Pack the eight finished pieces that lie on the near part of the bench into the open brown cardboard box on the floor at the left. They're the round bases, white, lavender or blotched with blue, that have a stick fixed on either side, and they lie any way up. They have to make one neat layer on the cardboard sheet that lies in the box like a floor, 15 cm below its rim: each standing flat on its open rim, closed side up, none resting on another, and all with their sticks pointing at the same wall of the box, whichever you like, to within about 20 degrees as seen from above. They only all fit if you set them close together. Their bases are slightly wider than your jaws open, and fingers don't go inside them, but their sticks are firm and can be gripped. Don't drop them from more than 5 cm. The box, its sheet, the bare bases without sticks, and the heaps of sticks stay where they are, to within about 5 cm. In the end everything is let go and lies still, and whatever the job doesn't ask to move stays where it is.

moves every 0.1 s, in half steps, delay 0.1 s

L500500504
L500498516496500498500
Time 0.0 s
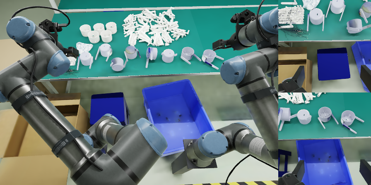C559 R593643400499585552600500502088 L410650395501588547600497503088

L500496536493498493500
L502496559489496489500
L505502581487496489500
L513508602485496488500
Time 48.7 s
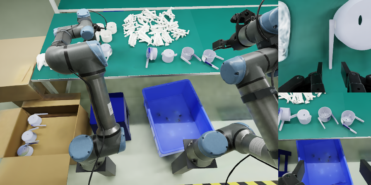C559 R593643400499585552600500502088 L411736489500600499595500470032

L502530500
L502530500
L500532498
L500534500
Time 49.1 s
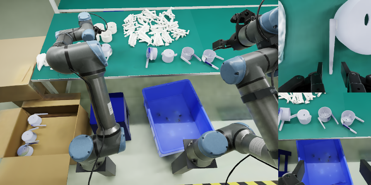C559 R593643400499585552600500502088 L411742489500600499595500470032

L500528500
L500528500
L500528498
L500524500
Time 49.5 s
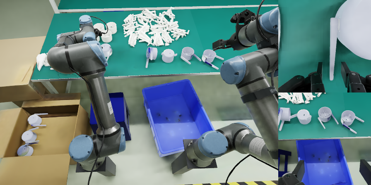C559 R593643400499585552600500502088 L411747489500600499595500470032

L500516500
L500508500500502500468
L500504500502502500468
L500502500500500500469
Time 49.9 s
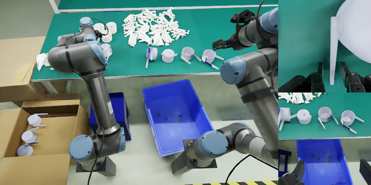C559 R593643400499585552600500502088 L411749489500600500595500469015

L500502500500500500485
L500498500500500500492
L500500500500500500492
L500474500500500500492
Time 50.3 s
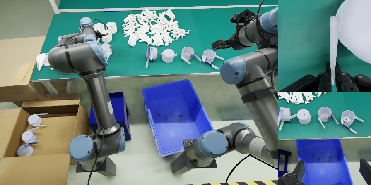C559 R593643400499585552600500502088 L411749489500600500595500469008

L500446500
L500408502
L500388502
L500392502
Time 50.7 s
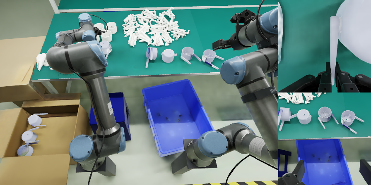C559 R593643400499585552600500502088 L411737489500600499595499469008

L500410502
L500450502
L500476502
hold
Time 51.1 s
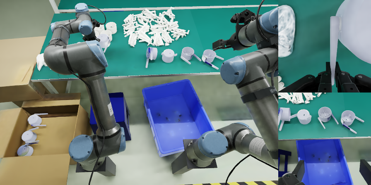C559 R593643400499585552600500502088 L411726489500600499595500469008

hold
L485496494502496500493
L438494475502484500492
L373492444500466500492
L313490407500446500492
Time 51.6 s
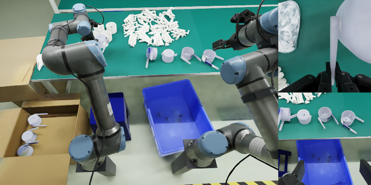C559 R593643400499585552600500502088 L402725485500600500597500478008

L275488367500432500492
L254488324500420500492
L338492376500446500492
L345494352500442500492
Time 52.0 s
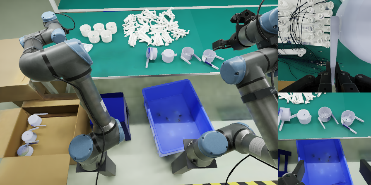C559 R593643400499585552600500502088 L362723458500600500598500521008

L339498316500430500492
L357498332500438500492
L380500324500438500492
L391504297500432500492
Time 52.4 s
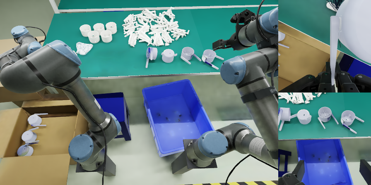C559 R593643400499585552600500502088 L340723432500600500585500552008

L403504316500438500492
L434506328500442502492
L449510321500438502493
L447516269500422500492
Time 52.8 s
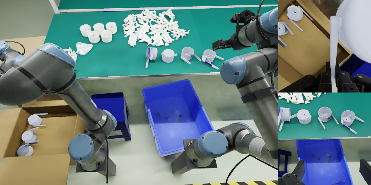C559 R593643400499585552600500502088 L323724394500600499555500584008

L472514314500434500492
L489512362500452500492
L497508415500470500492
L498504462500486500492
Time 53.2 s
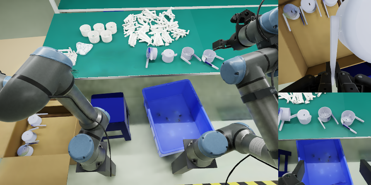C559 R593643400499585552600500502088 L320727367500600500524500597008

L499502490
hold
hold
hold
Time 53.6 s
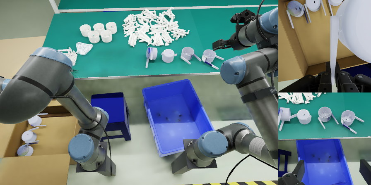C559 R593643400499585552600500502088 L320727365500600500522500598008

L496508504
L485534512500498500492
L469572523500494500493
L456612535500490500492
L451646543500486500492
L454676549500484500492
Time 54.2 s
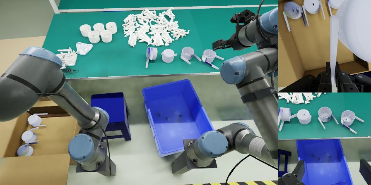C559 R593643400499585552600500502088 L312748372500600500515500599008

L467700549500484500492
L483716546500484500493
L502724540500482500492
L518722534500482500492
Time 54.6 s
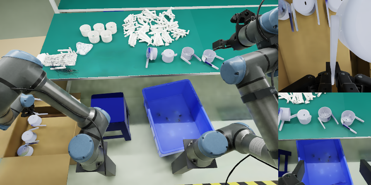C559 R593643400499585552600500502088 L309787380500600500505500600008

L535710526500484500492
L544688517500486500492
L549658509500488498493
L542620505500490498493
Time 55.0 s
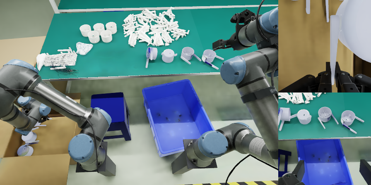C559 R593643400499585552600500502088 L316817382500600500497500600008

L530574503500494500492
L514534502
L504510500
hold
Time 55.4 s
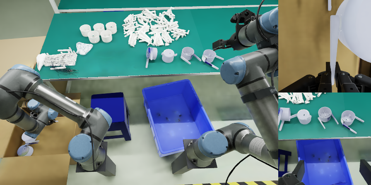C559 R593643400499585552600500502088 L319826383500600500494500600008

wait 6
L500512500
L502524500
L500532502
L500530502
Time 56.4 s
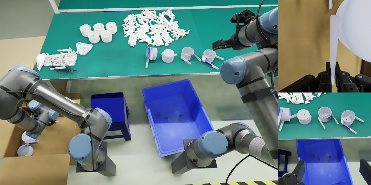C559 R593643400499585552600500502088 L320830383500600500494500600008

L500530502
L502532500
L500532502
L500530502
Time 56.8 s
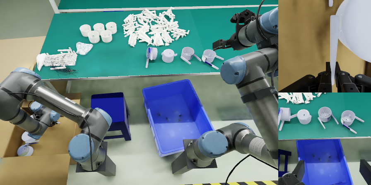C559 R593643400499585552600500502088 L320835383500600500494500600008

L500530502
L500532500
L500534500
L500532500
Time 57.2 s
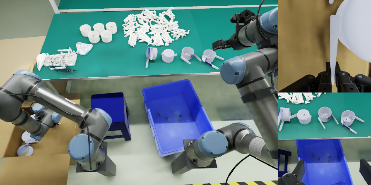C559 R593643400499585552600500502088 L320842383500600500494500600008

L500530500
L498528500
L498520500
L500514500
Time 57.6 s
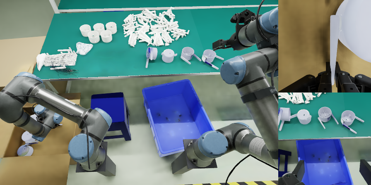C559 R593643400499585552600500502088 L320846383500600500494500600008

L500506500
hold
L498500500500502500514
L498500500500502500513
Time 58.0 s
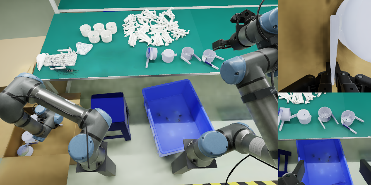C559 R593643400499585552600500502088 L320847383500600500494500600008

L500502500500502500514
hold
L500472500
L498442500
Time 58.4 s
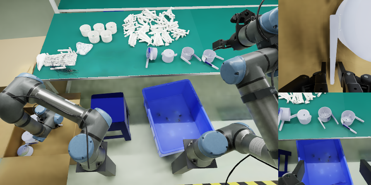C559 R593643400499585552600500502088 L320847383500600500495500600021

L500400500
L498382502
L498366502
L498368502
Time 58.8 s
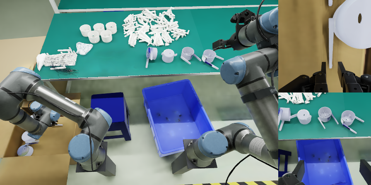C559 R593643400499585552600500502088 L320827383500600500495500600021

L510372505498504496500
L519376510499510494500
L540382520495520487511
L553388528494528485511
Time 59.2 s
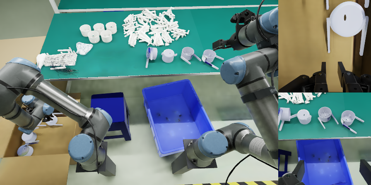C559 R593643400499585552600500502088 L323805384504600498500502600022

L567394535492534479510
L571394536494536479500
L572394538496538477500
L572394540497538475500
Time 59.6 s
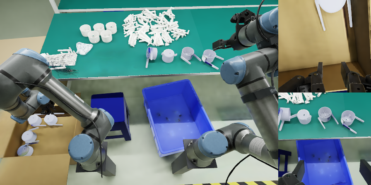C559 R593643400499585552600500502088 L336786390516598492522505597032

L572396540497538475500
L572396540499536474500
L574396538501536474500
L572396538501534472500
